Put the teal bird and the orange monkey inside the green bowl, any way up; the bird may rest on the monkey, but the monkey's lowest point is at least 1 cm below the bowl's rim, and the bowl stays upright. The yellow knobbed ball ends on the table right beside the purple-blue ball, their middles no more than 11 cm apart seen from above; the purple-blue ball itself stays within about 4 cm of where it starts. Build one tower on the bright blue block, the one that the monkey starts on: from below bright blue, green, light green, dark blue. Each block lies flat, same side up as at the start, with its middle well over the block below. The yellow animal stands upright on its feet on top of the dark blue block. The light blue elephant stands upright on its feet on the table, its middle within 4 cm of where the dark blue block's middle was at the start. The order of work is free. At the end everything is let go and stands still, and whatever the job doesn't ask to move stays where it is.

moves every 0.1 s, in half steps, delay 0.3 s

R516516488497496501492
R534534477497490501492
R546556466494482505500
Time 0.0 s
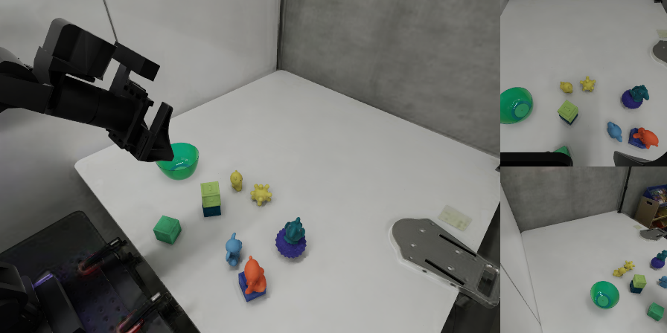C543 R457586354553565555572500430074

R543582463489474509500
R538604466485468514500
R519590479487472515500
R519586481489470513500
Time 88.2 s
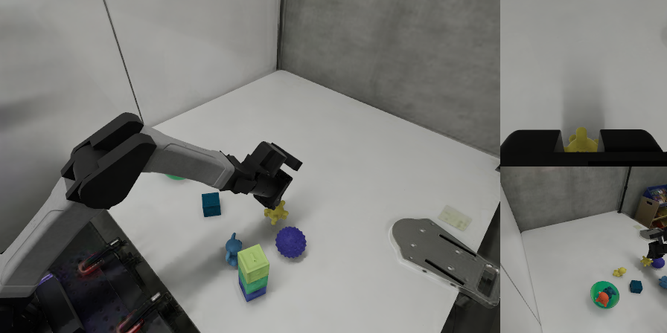C543 R520655376554569547566499425006

R481582488493500510494
R479586487490500512494
R476586484490500512494
R477580486490500512494
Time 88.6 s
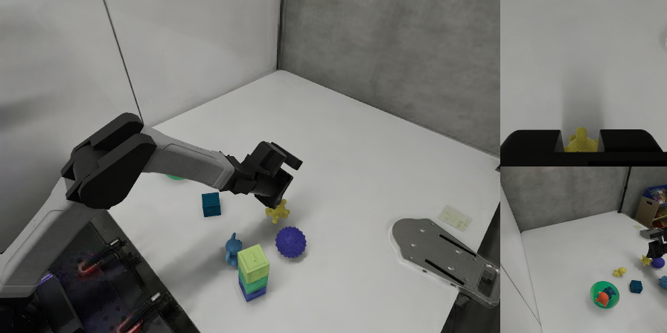C543 R521654377556567548566499425006

R479572487493500510494
R479570487493500510494
R479572487492500512494
R479566487492500512494
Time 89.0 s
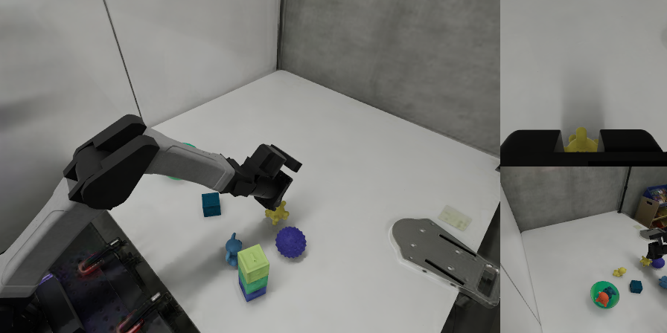C543 R521656376555568548566499425006

R484544491493500508494
R493516496
hold
hold
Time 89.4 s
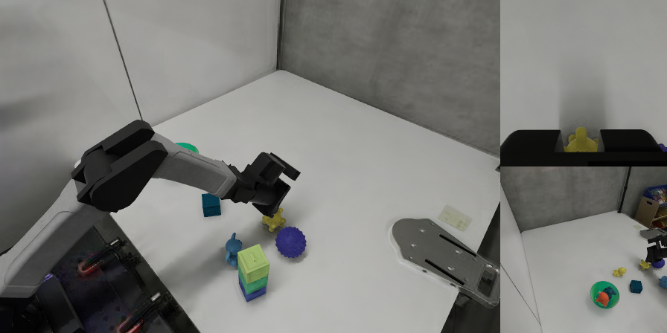C543 R518664375552572546567500425006

R498500499500500500540
R498500499500500500540
R498500499498500499540
R502498501500500500538
R501496503501500498520
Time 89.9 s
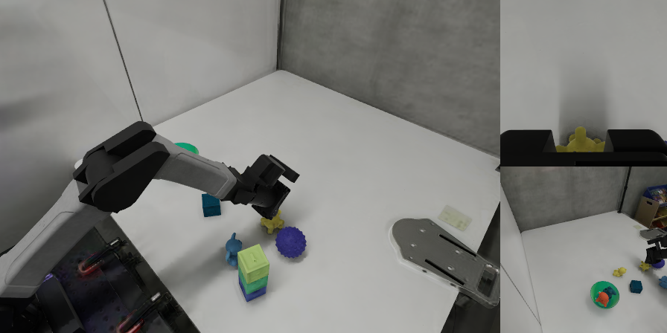C543 R518665375552572546567500425035

R501496503501500498509
R501496503
hold
hold
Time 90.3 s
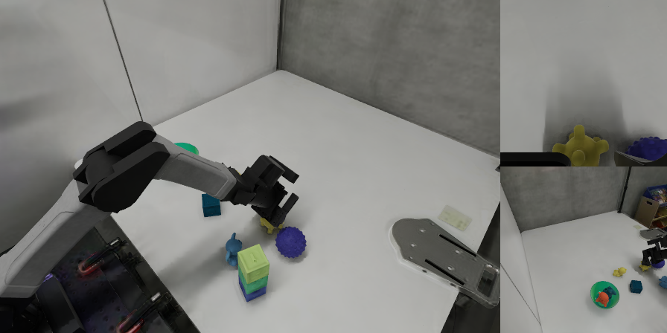C543 R518665375552572546567500425074

hold
R506454506504500495500
R511410512508500488500
R495386509506504489500
R486360506505506491500
R467370519506514494500
R449396528508524496500
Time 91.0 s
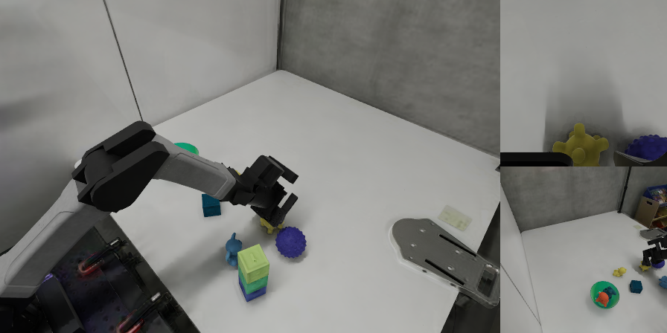C543 R516663374551573545566499425074

R432432529506530502500
R422462528502534507500
R425470526503536509500
R429464526505538506500
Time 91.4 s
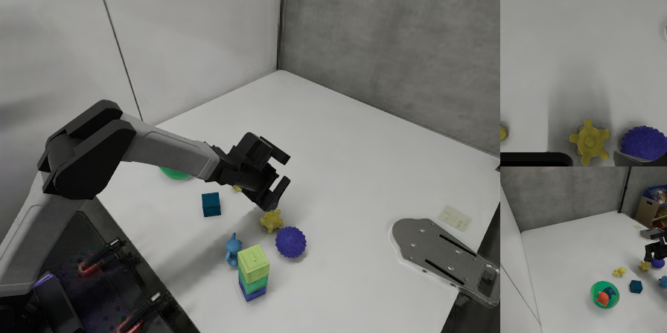C543 R508650377555573541562498422074

R458454520508532501500
R461456523511534499500
R456462526510536501500
R438472531507538504500
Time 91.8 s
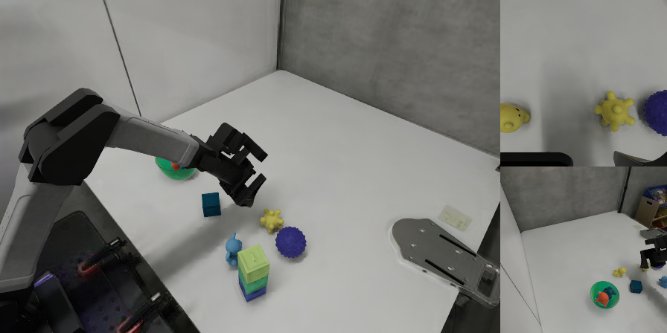C543 R494652381554578531552498415074

R453470529510530503500
R459480535510530503500
R463494537510532503500
R465502544510534503500
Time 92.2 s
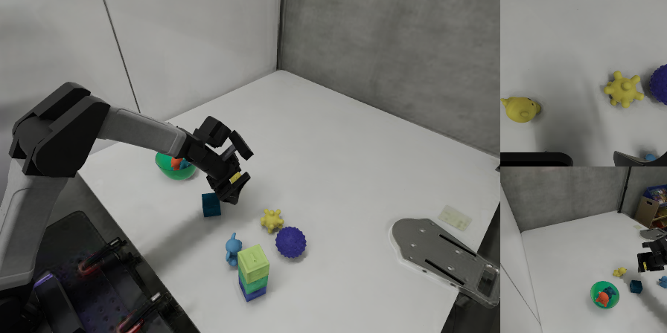C543 R484653385555581522541498409074

R477500547512526502500
R479510540510524503500
R483514526508522502500
R485514527508520502500
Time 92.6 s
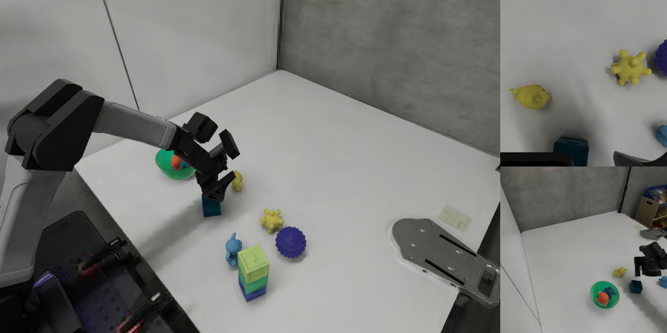C543 R476655389554582516530499405074

R486508525506516502500
R492504518506512502500
R501500511504510499500
R503500505504508499500
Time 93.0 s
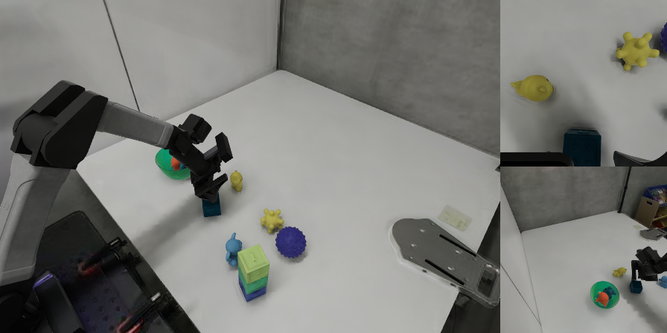C543 R471659390553584511523499403074

R500504500502506501500
R497508497
R494512494499504504500
R492512491
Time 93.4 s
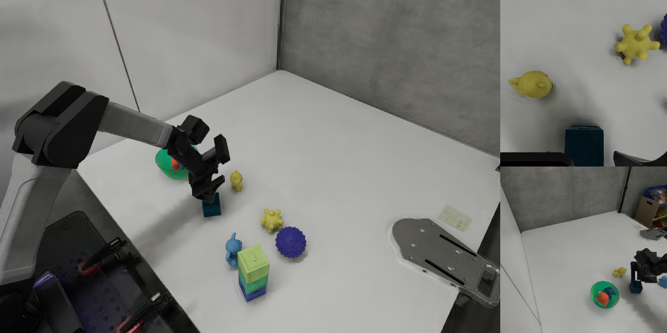C543 R471660390553584511520499402074

R495510494
R495510494
R497508497
R497508497
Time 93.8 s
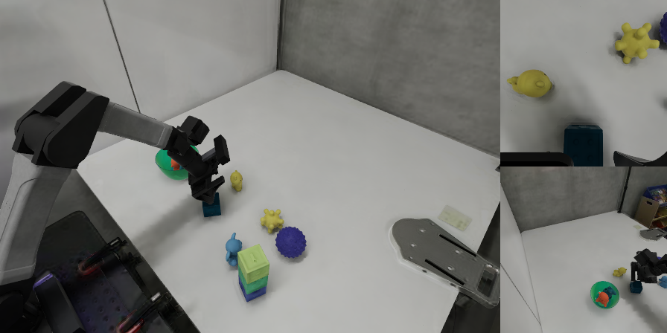C543 R471661390553584510520499402074

R497508497
R497508497
R497508497
R497506497
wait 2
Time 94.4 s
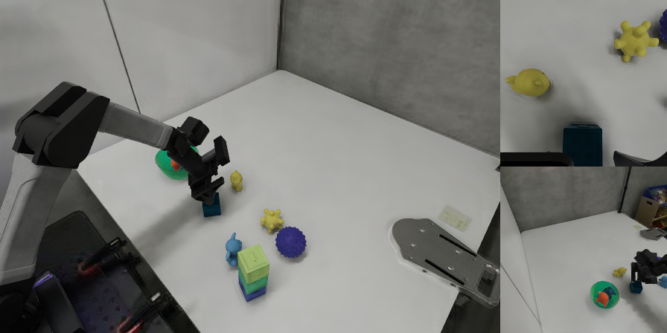C543 R470661390553584509519499402074

hold
R497522495497500501500
R496542492
R495552490495500503500
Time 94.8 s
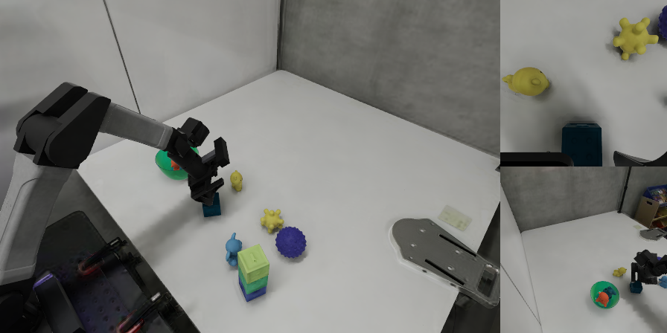C543 R470662389553585509519499402074

R497550491
R503536499
R507524504
R507518504
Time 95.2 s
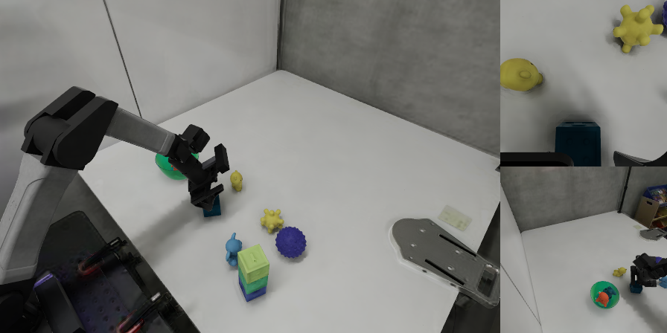C543 R469669387551586506519496402074

R507516504
R507512504
R510510507505500497500
R515506513506500495500
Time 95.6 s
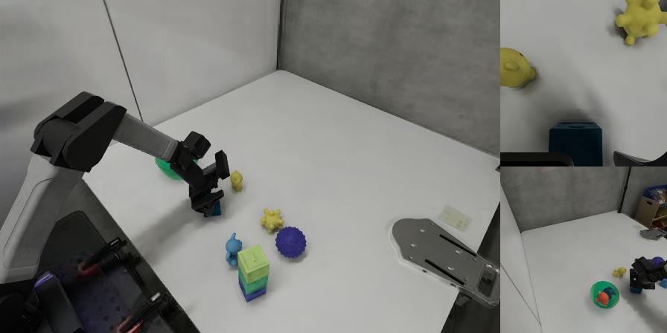C543 R469673388551586506519496402074

R515506513506500495500
R510506509
R510500509
R512494510
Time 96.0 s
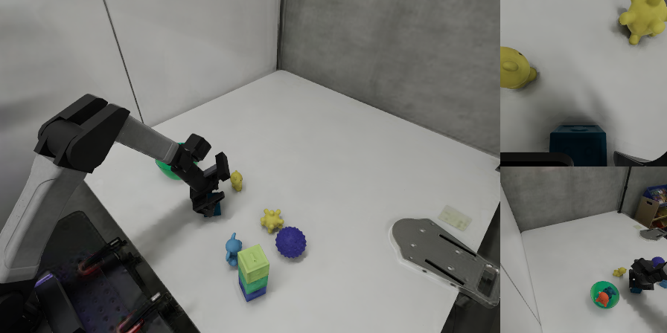C543 R470675388552585508519497402074

R512492510
R512492510
R512492510
R510492509
R508494509
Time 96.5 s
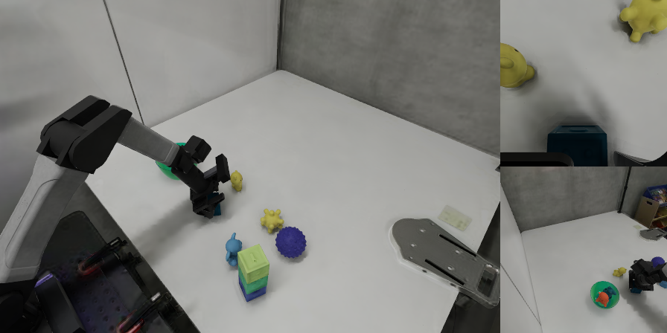C543 R470676388552585508519498402074

R508494507
R506494506
R505494506
R505496506
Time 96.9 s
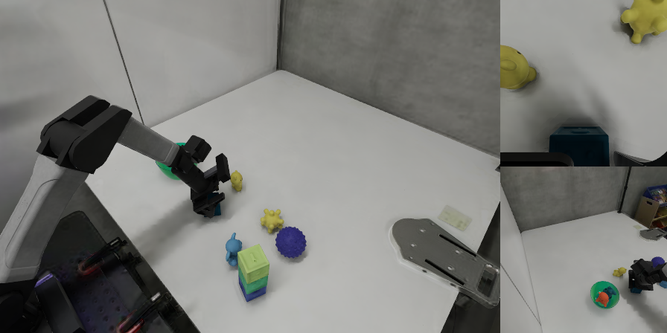C543 R470676389552585508519498402074

R503496503
hold
hold
hold
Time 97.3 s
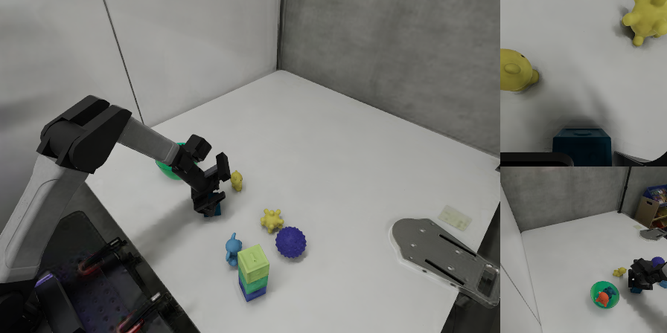C543 R470675390553585509519499402074

R500500500500500500460
R501500498500500500460
R501500498500498500460
R500500500499500502460
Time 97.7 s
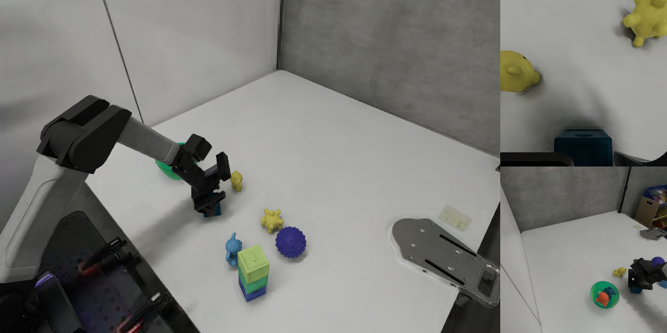C543 R470675390553585509519499402059

R499502497499500502460
R499502497499500502460
R498500499499500502460
R508458509505500497490
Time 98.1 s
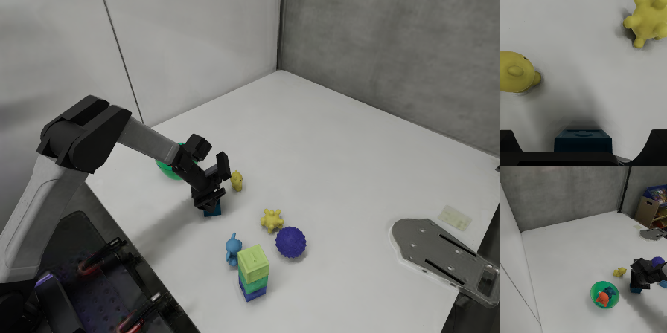C543 R471675390553584509519499402045

R515416517513500493490
R520380509513498493490
R524348497513496492490
R535338469513492492490
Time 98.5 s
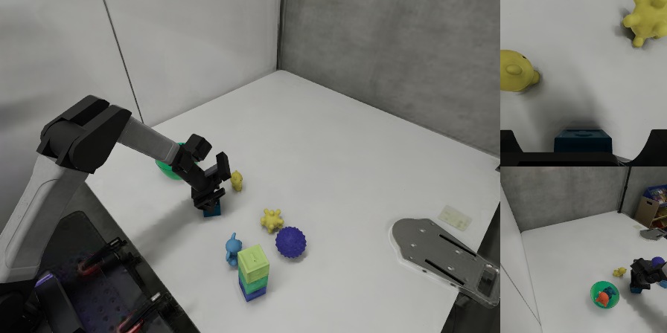C543 R470675389552585508519498402045

R536354438508490494490
R533382408503486499490
R531402395498484499490
R524420403498482499490
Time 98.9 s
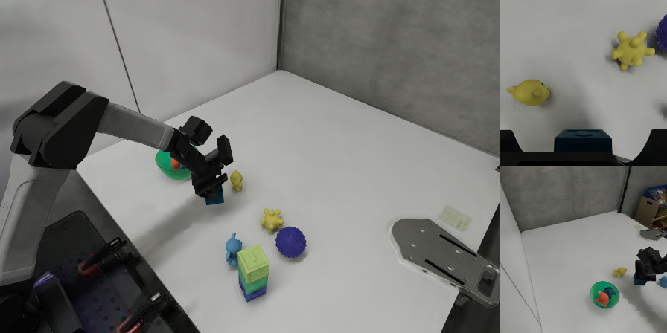C543 R476653386556582514520502402045

R520430418501482498490
R514436429501482498490
R504452453502484501490
R505454451503486499490
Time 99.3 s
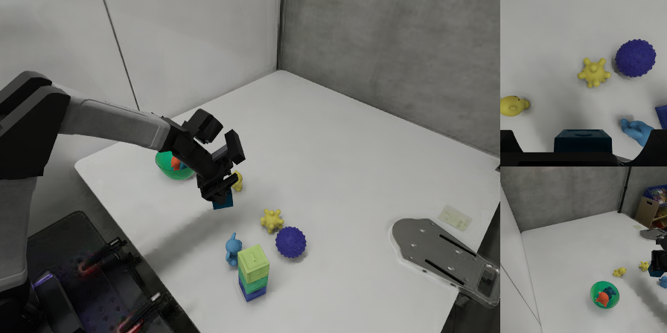C543 R483641370555582514524501403045

R507452444503486499490
R514446429501486498490
R511452447501488498490
R510452449501488496490
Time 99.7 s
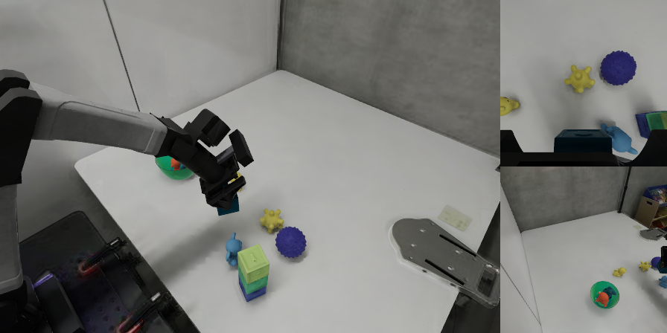C543 R486636361554582517529500404045

R508456442503486499490
R513450433503486499490
R509456444503488497490
R511454451502488494490
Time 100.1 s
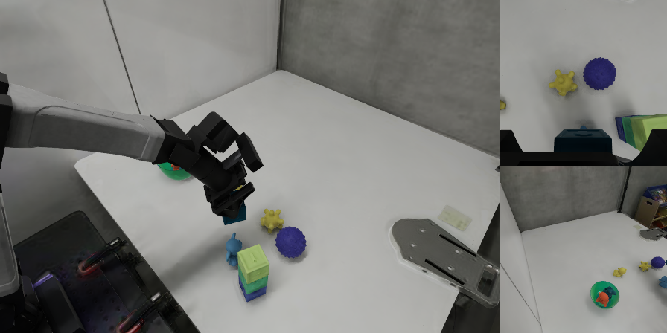C543 R491631352554582518532500405045

R516450450504486495490
R520444443504484495490
R533444437504486493490
R536444446503486490490
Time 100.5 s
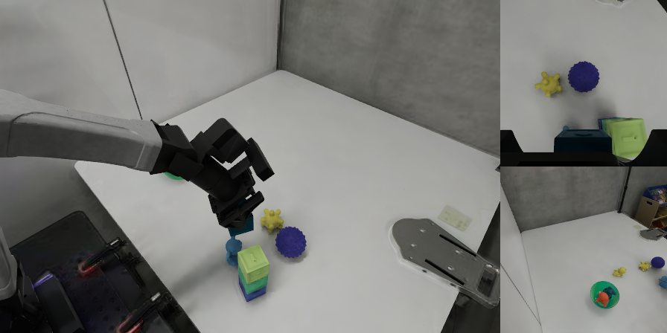C543 R494628341553583518535499406045

R531446462506486489490
R520456475505486491490
R511472487504488495490
R506484494503492497490
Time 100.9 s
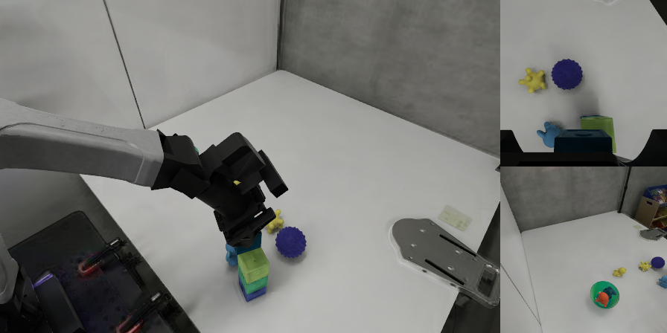C543 R499625329551584518537498407045

R505490497503494499490
R505496497
R504502495502496501490
R504506495
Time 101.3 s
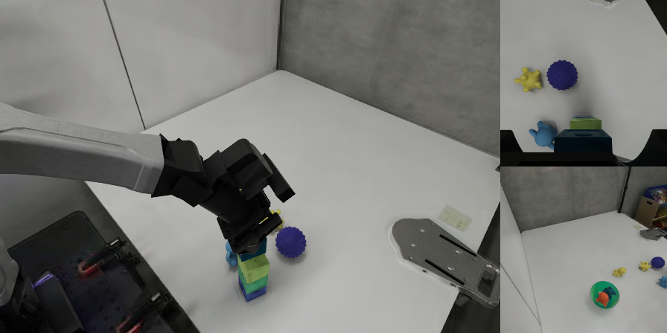C543 R500625327551584520540498408045

R504512495501496503490
R503512497
R503508499
hold
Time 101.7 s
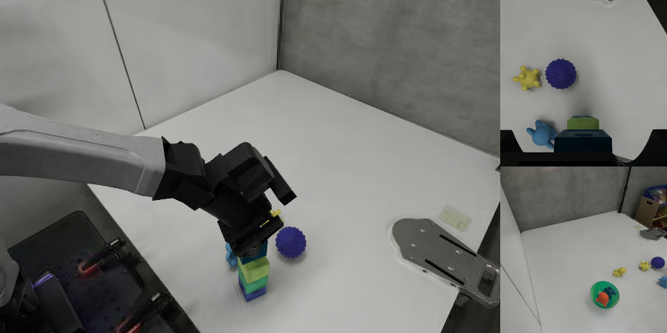C543 R501626325550584520541498409045

hold
hold
hold
hold
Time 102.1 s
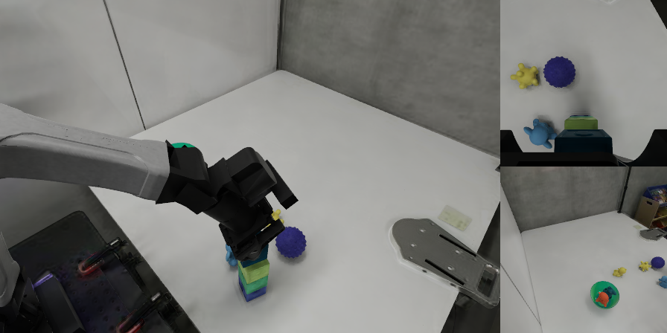C543 R501627325549585520542498409046

hold
hold
hold
R501514503501500503490
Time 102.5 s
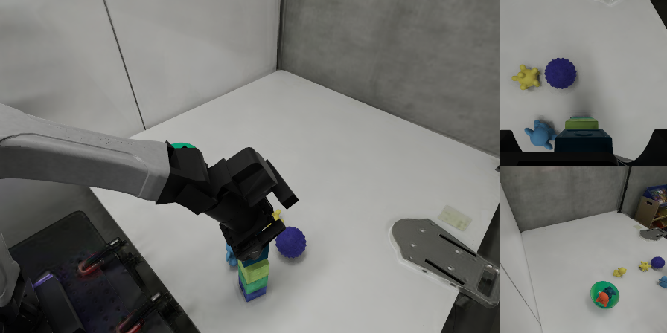C543 R501627325549584522542499409046

R505526504
R507534504
R503538503
R499530502
